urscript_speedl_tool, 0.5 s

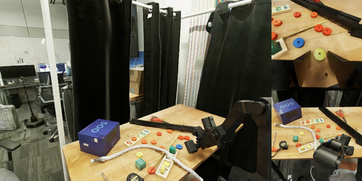R 324 522 670, -24 72 65, 94 0 34, 49. Camera 541, -1 25 97, 100 3 0

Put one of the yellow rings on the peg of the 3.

speedl(in_tool([-0.004, 0.000, 0.002, 0.00, 0.00, 0.00]), a=5)
rq_move(113)
